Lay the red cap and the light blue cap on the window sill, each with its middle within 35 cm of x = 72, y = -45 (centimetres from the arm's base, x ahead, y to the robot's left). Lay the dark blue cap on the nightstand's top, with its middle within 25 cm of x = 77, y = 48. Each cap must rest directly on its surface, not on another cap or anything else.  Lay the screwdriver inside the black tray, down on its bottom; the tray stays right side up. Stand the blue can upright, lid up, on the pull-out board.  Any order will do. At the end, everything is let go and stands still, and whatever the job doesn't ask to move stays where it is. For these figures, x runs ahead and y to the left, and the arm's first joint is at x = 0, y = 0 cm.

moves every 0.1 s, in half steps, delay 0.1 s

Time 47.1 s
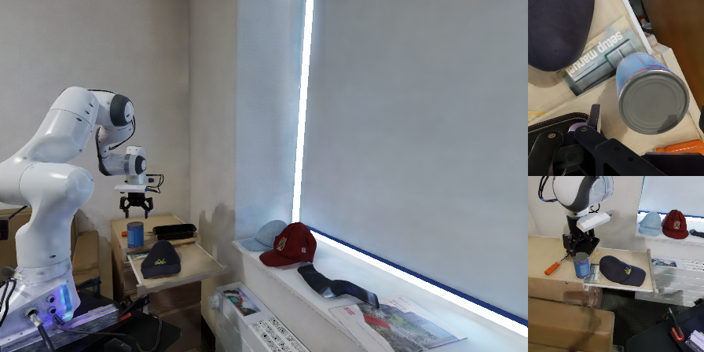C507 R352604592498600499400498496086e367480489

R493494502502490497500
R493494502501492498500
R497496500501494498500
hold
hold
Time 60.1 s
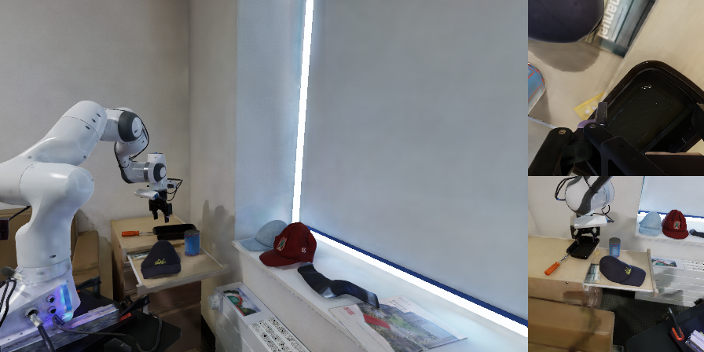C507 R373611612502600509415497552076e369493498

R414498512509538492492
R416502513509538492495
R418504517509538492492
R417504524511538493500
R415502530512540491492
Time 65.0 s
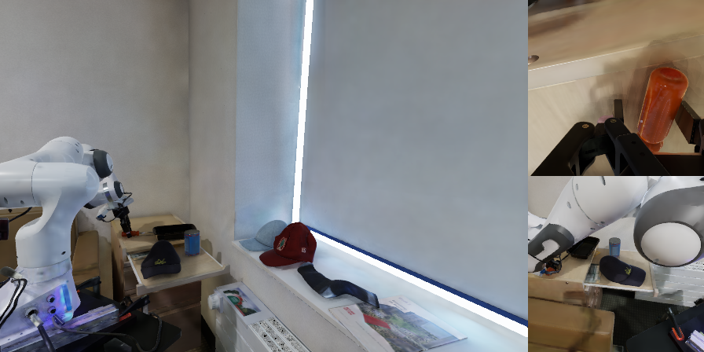C507 R328636626523596518463491593050e340532505

R501500508502502501460
R501498508502502501460
R502498507502500501460
R503502505502500501462
R505502504502500501470
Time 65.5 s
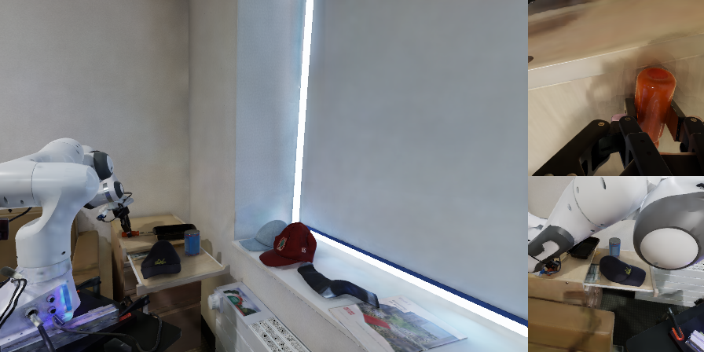C507 R328636627523596519464490593029e340533505

R503502502502500501471
R503502502502500501471
hold
hold
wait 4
R484498500
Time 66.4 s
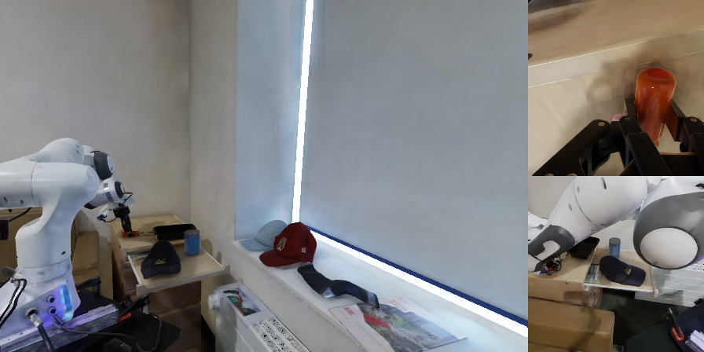C507 R328636627523596519464490593029e340533505

R471494498
R457482497
R447472496
R451446497
R457424494
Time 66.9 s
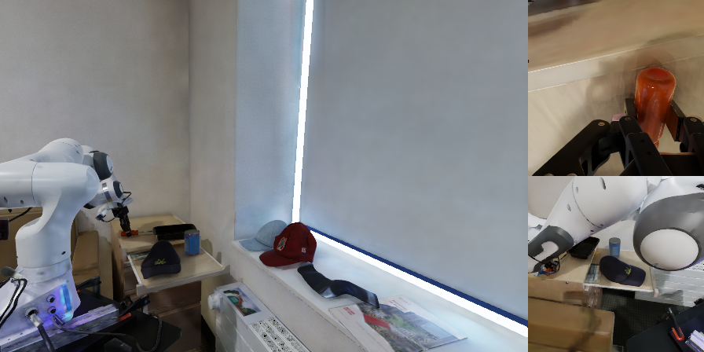C507 R326635628522595521464488592029e339533505

R467408490
R481394485494502498490
R493406479491504498490
R498422473491502498490
R498446470490502497490
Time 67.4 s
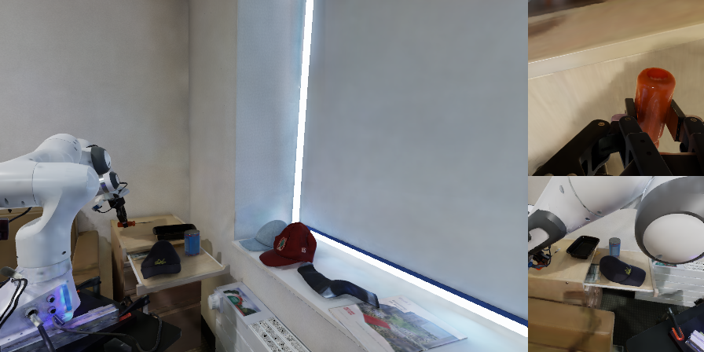C507 R321622631521595523464485592029e338528504

R498462468490500497490
R498472468490500497490
R496478469490500497490
R498478470490500497490
R497478472491500498490
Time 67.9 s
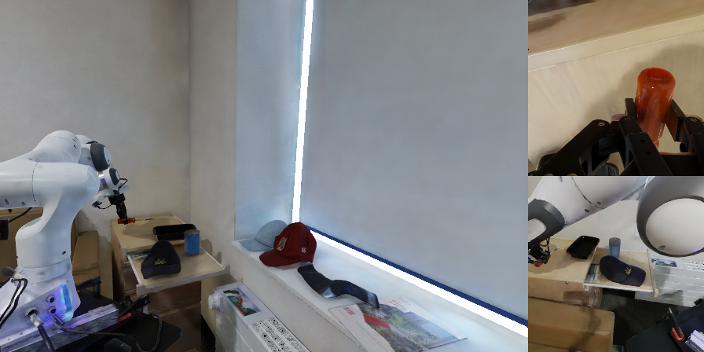C507 R321619630521595523464486592029e338525504

R495478473491500498490
R495478473491500498490
R496478476491500498490
R496482482
R499490489
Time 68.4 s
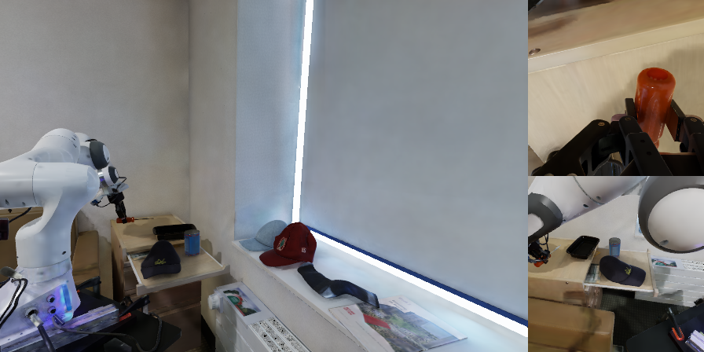C507 R320617628522596520465489593029e337523503

R502500494
R503506500
R503508502
R501504506
R501502508
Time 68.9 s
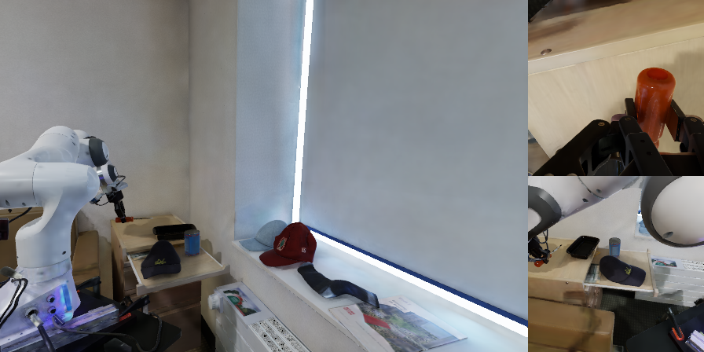C507 R320616626522596518465491593029e337521503

R501500508
R501500508
R501500508
R501500508
R501500508
R499500507
R498500509
R497502508
R498502506
R498504506
R499506504
